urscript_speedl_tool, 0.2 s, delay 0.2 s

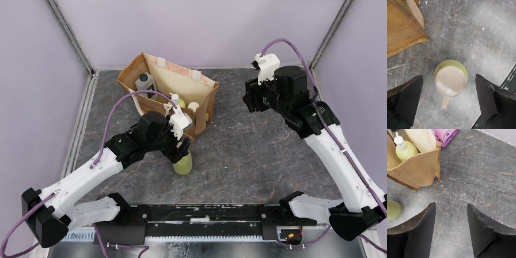R 171 624 479, -39 47 79, 89 -1 45, 43. L -64 768 379, 63 64 44, 57 0 -82, 75. Camera 979, -2 87 50, 100 2 0

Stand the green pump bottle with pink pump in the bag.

speedl(in_tool([-0.006, 0.012, -0.011, -0.03, 0.01, 0.01]), a=5) # right
rq_move(126) # right
speedl(in_tool([0.000, 0.000, 0.000, 0.00, 0.00, 0.00]), a=5) # left
rq_move(29) # left
